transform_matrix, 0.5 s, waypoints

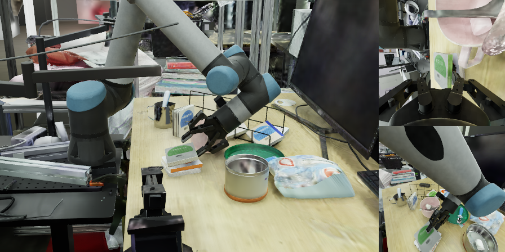R 292 -147 72, -79 9 -61, 61 -6 -79, 53. Camera 27 -1256 586, 21 91 -37, 97 -23 0
matrix: 0.104 0.608 -0.787 0.292 0.995 -0.059 0.086 -0.147 0.006 -0.792 -0.611 0.072; gripper: 0.053

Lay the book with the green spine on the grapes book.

matrix: 0.120 0.627 -0.769 0.327 0.993 -0.083 0.088 -0.145 -0.009 -0.774 -0.633 0.095; gripper: 0.060
